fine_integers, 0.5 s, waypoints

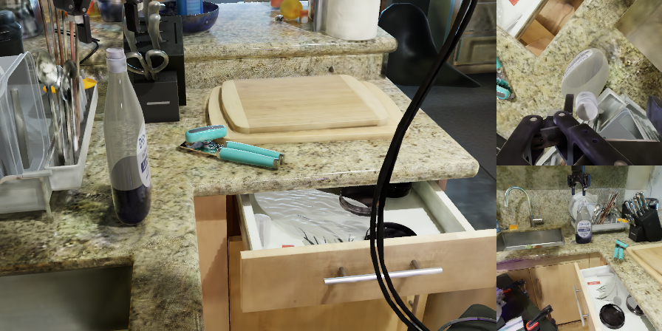R 608 79 308, 0 1 -100, -9 100 1, 70. Camera -43 433 502, 64 -60 -49, -68 -73 0
60831,7950,30804,1365,-31343,-90,6994

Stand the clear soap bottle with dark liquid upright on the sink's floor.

63301,6048,25016,1747,-31350,58,5984
